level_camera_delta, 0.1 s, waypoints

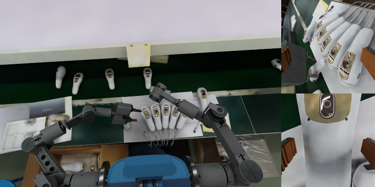R 114 1055 523, 4 96 28, 96 4 -27, 64. L -41 922 320, 88 47 6, -38 77 -51, 68. Camera 1124, -2 89 46, 100 2 0

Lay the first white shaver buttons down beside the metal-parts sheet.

R500507502500500500499 L500498503500500500499
